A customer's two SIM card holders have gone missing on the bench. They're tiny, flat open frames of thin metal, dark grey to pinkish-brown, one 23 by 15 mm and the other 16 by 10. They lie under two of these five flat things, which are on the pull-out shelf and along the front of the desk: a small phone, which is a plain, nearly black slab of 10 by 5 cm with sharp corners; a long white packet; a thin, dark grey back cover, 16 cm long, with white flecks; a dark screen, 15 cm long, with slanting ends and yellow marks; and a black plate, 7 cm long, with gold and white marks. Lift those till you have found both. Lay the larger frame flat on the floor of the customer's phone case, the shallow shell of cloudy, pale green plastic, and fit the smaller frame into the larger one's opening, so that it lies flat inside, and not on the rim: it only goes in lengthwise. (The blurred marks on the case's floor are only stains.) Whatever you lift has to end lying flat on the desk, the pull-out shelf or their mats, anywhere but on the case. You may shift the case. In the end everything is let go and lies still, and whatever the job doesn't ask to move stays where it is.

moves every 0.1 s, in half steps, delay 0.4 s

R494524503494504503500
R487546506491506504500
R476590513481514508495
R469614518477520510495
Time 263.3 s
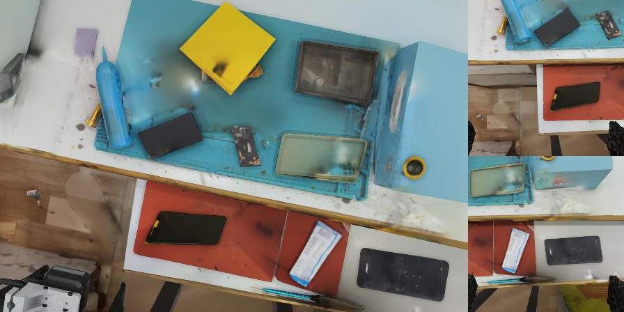C597 R548637174512587547597499476094 L452639196509588546597501477094

R469628522475526509490
R473632527475532509490
R476636533473534509490
R476642535473534509491
R476638533473534507490
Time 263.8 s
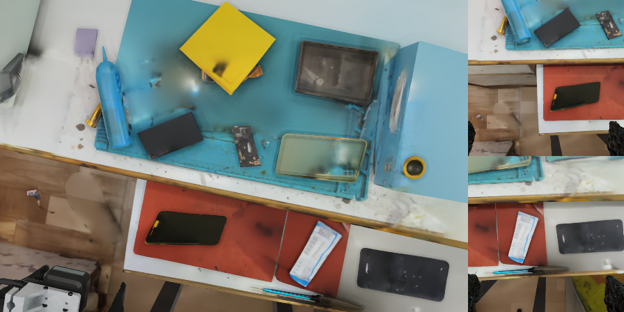C597 R541656175506595532596503473087 L452639196509588546597501477094

R473632529475532507492
R475614527479528506492
R480598522483526505495
R484574515488520502500
R487558508492514501500
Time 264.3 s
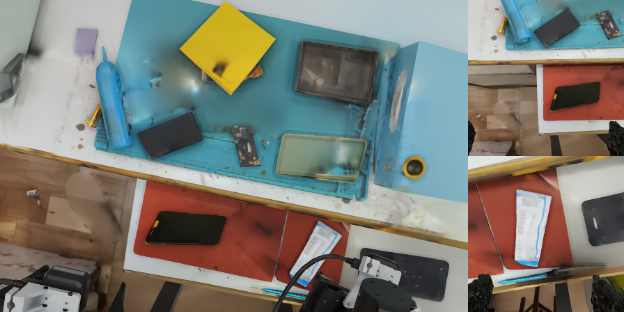C597 R533688180501600506590502457068 L452639196509588546597501477094

R489546504496510501500
R492542499496506501500
R493532497
R493520495
R493510493
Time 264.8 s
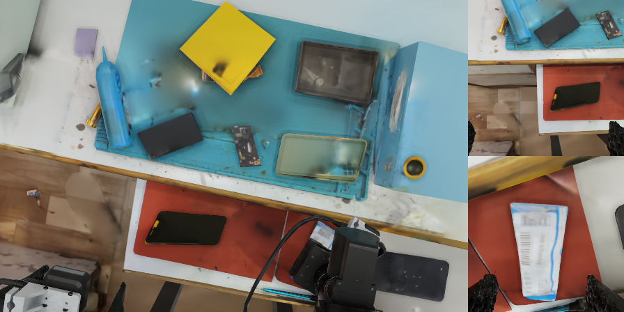C597 R531701183500600501586500449065 L452639196509588546597501477094

R492508491
R492508489494502501500
R492508487494502501500
R494508487494500501500
R496506491
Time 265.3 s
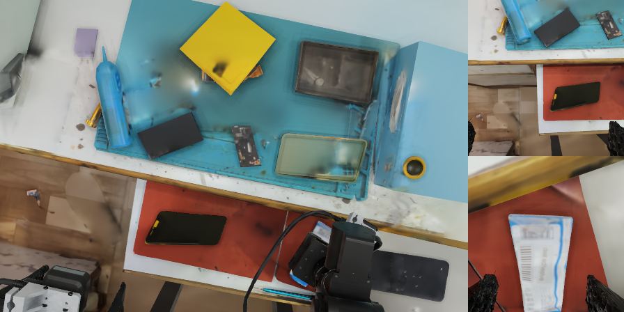C597 R532704184500600502585501448065 L452639196509588546597501477094

R499504494
R499502494
R499500494
R499498496
R499498496
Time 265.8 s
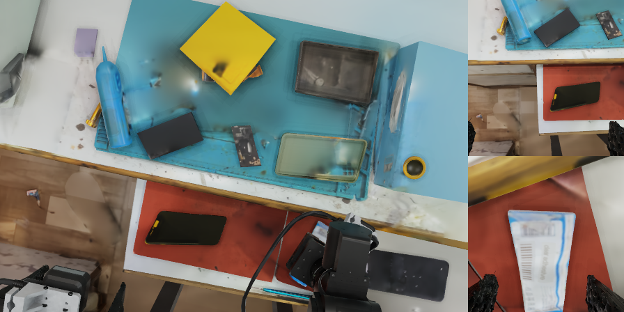C597 R531705183500600501585500448065 L452639196509588546597501477094

R499498496
R499498496
R499498496
R499498496
R499498496
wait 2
R495512493
R492524487
R492528487
R496524503
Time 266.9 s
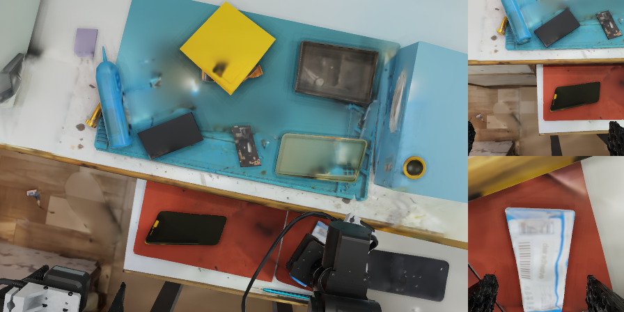C597 R531705183500600499585500448065 L452639196509588546597501477094

R502516522512502500500
R503514526512502500500
R505514526512502500500
R504516522510502500500
R504518520508502499500
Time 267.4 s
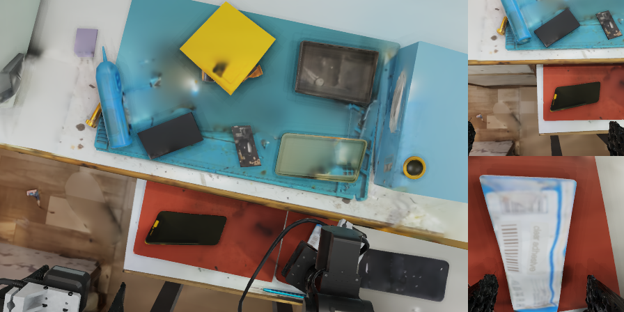C597 R529709178499600494586498448065 L452639196509588546597501477094

R504518520508502499500
R504514520508502501500
R503510518508502501500
R503506518508502501500
R503506518508502501500
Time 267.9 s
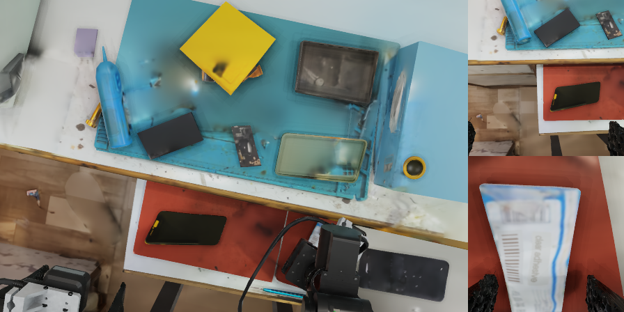C597 R529711178500600496586498448065 L452639196509588546597501477094

R503506518508502499500
R503506514506502499500
R502504510
R501502506
R501502504
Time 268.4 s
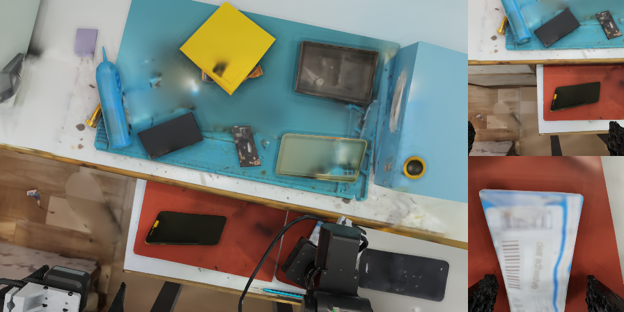C597 R529712180500600498585499448065 L452639196509588546597501477094

R501502504
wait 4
R500502502500500500495
R500502502500500500495
R502502502500500500490
R502502500500500500490
R502502500500500500490
R502502498498498500490
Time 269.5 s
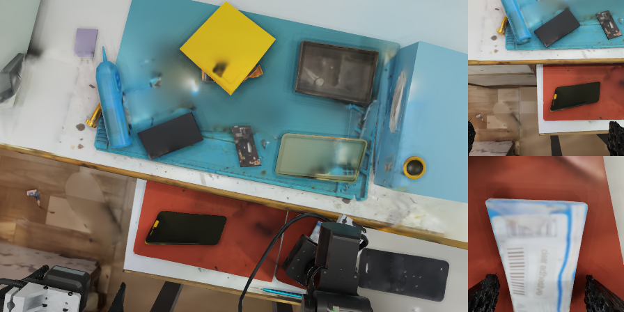C597 R529712180499600499585500447061 L452639196509588546597501477094

R502502498498498500490
R501502496498498500490
R499502496498498500490
R499502496498498500495
R499502496498498500495
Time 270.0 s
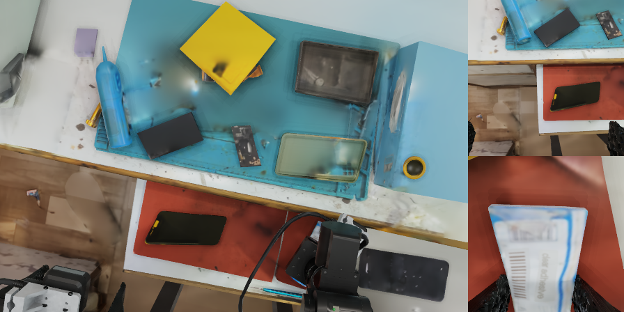C597 R529712181500600500585500447045 L452639196509588546597501477094

R501476496498498500495
R501448496498498500505
R474426503498490500500
R445406510500480500500
R399420513498466500500
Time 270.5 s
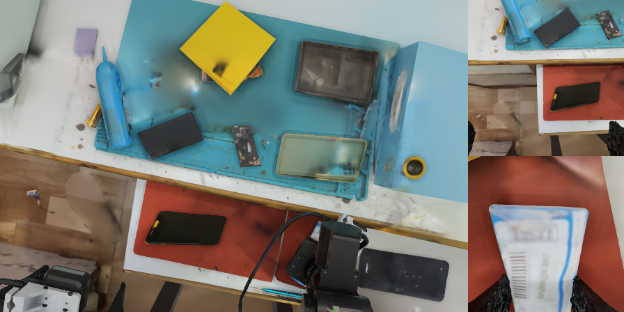C597 R529712181500600500585500447044 L452639196509588546597501477094

R367440508496458501500
R382472501496464499500
R410498498494472499500
R456520492491486498500
R481522497496494499500
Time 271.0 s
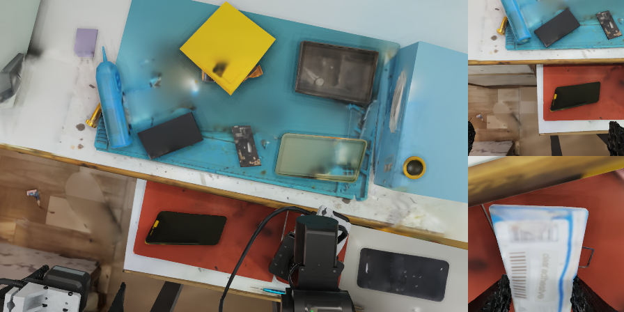C597 R516703186500600502592501462044 L452639196509588546597501477094

R494514503
R494510501
R495512497
R497512496
R497506496
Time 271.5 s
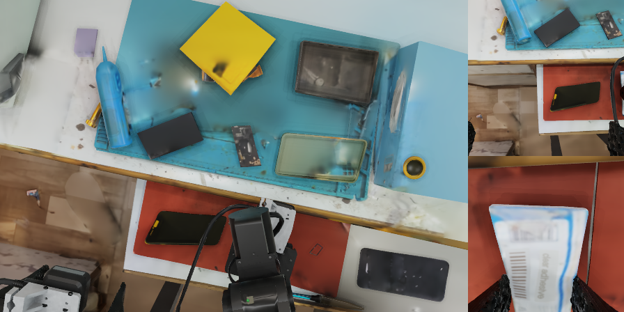C597 R505708187500600499596500473044 L452639196509588546597501477094

R497498494
R497494494500498500520
R497492492500498500520
R499492492498498500513
R499492492
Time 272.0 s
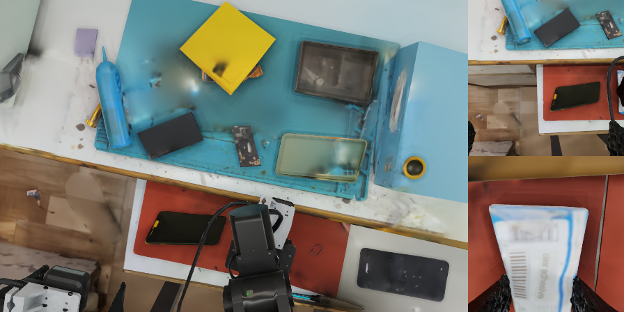C597 R505711187500600500596500473047 L452639196509588546597501477094

R499492492
R499492492
R499492492
R499492492
R501492494
R501492494
R500492498
R500492500
R498492502
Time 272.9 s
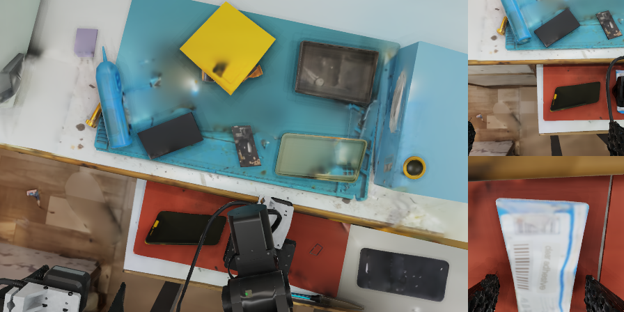C597 R504711187500600499596500473063 L452639196509588546597501477094

R499494504
R499496504
R499498504
hold
R501498504
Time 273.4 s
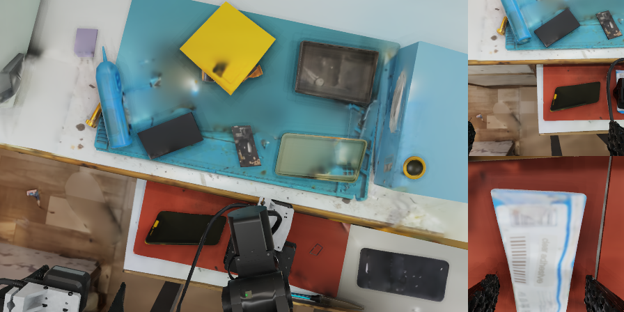C597 R505710186500600498596499473063 L452639196509588546597501477094

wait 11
R498472502502500500500 L484500501500482498500
R500446502504498499500 L470500502500464498500
R498404521506492499500 L464500501499454496500
R498378533508486497500 L457500500500452498500
R493406574515470495496 L467500500500464498500
R492446599521456494500 L478500500502476500500
R492494621523448492493 L486498501502486500500
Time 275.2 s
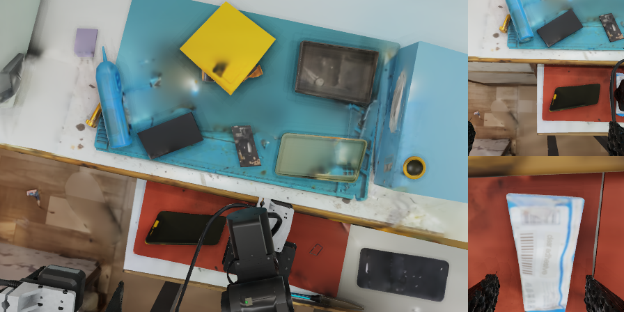C597 R504703188499600503597502475063 L451639196506589546599500487094

R491528640523446490495 L488498500500490502500
R490540642523450490495 L490496500502492502500
R492532646529456493500 L490496500502494502500
R494530623528466495500 L492496501
R496536600524472498500 L494496501
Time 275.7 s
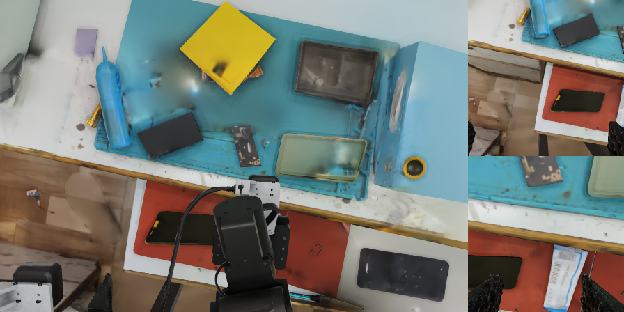C597 R499686208495598520600505500055 L448640196502589546600498500094

R498552567514482499500 L498496500
R501560551510490500500
R501552538506496501500
R502548530
R504548522
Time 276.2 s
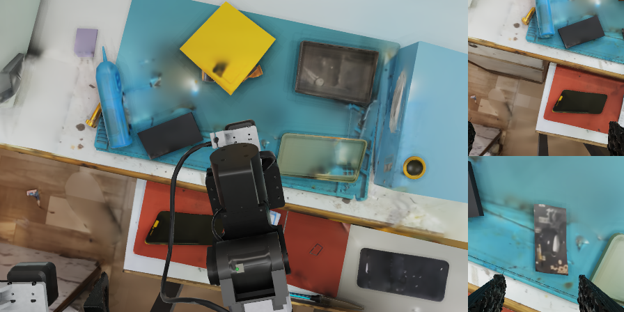C597 R498688226493595531598501522053 L446640196500589546600499503094

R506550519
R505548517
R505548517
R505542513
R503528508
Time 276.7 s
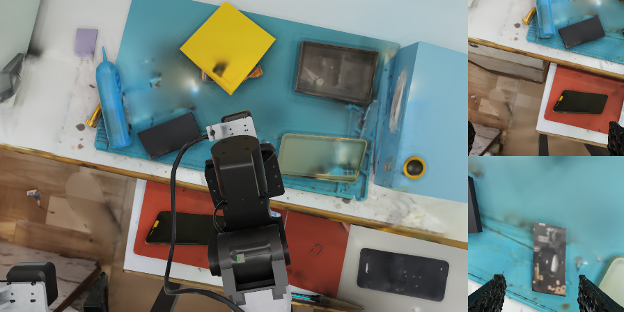C597 R497689229492594534597500525053 L446640196500589546600499503094

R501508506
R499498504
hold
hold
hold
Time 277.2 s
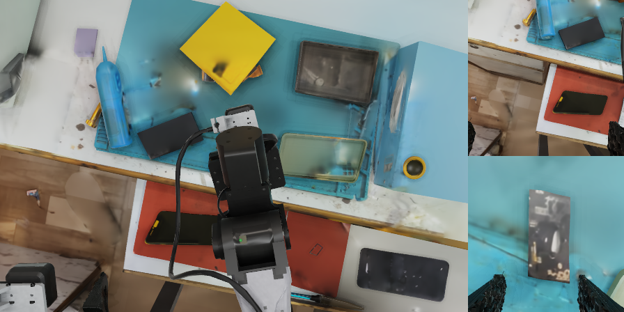C597 R498695231492594533597500524053 L446639196500588547600499503094

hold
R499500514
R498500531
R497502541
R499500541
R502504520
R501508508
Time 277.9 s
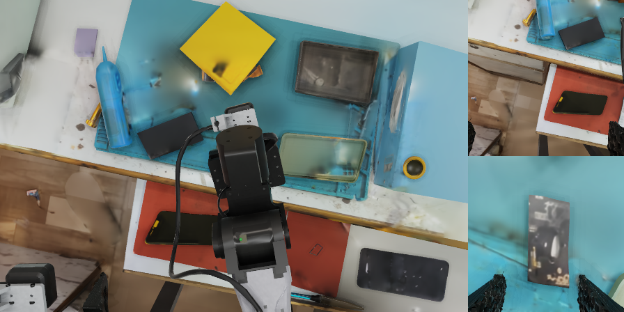C597 R497696234491594534597500524053 L446639196500588547600499503094

R501506496
R501502496
R501498496
R501498496
R501498496
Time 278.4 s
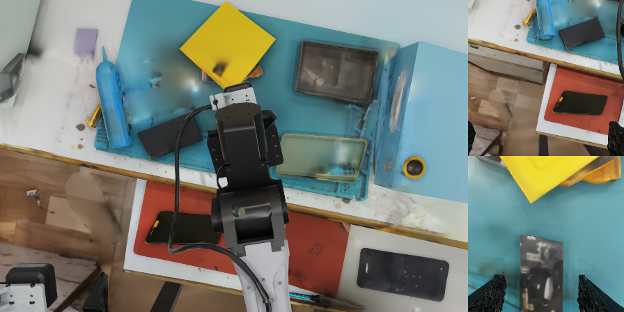C597 R497698239491593535597500524053 L446639196500588547600499503094

R501498496
R501498496
R502496498
hold
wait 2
R500508498
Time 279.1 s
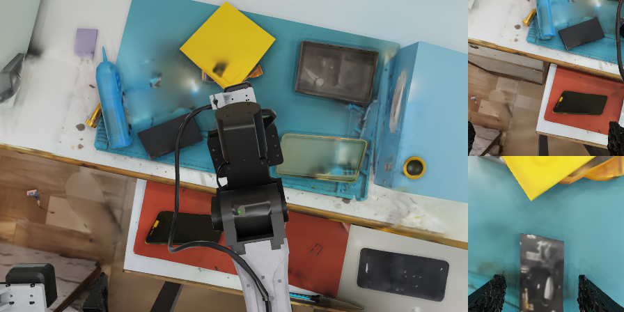C597 R497698238491594533597500524053 L446639196500588547600499503094

R498512500
R498516500
R498518500
R498520500
R498520500
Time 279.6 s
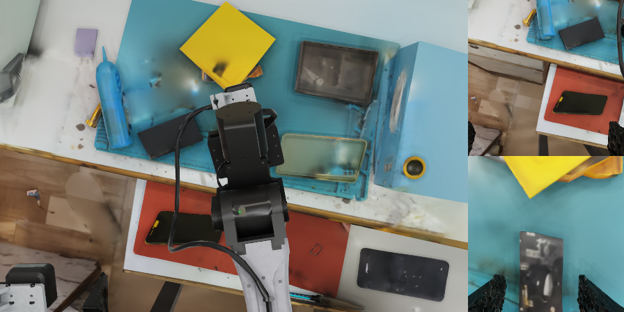C597 R497698238492594533597500524053 L446639196500588547600499503094

R498520500
R498520502
R498518502
R498516502
R498512502
R499506504
R498506500
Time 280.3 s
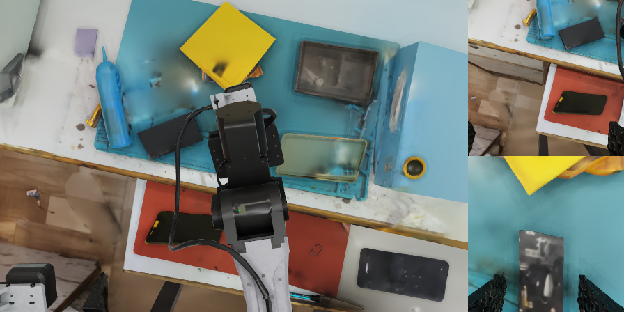C597 R497699238492594532597500524053 L446639196500588547600499503094

R500506498
R499506496
R499506494
R499506494498502498495
R499506494498502498495
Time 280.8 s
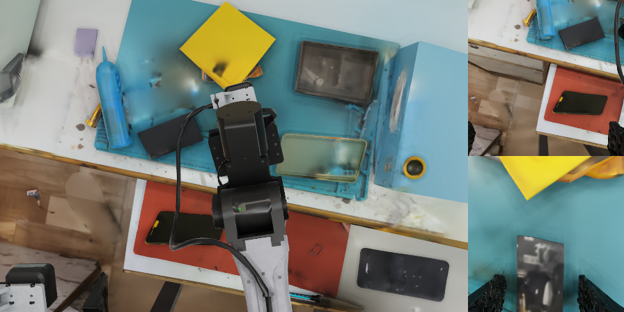C597 R497700239491594534597500524053 L446639196500588547600499503094

R501506492498502498490
R501506492498502498490
R500506490496502499490
R502506487496502499490
R502506487494502499490
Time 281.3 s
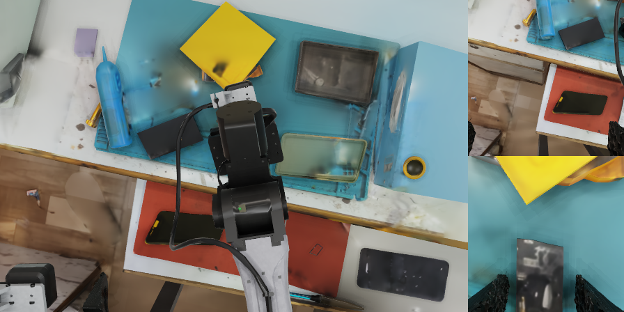C597 R497700240491593535597500524046 L446639196500588547600499503094

R502506487493502497490
R502508487493502497490
R502506487493502497495
R504506487493502497495
R504482487494502499495
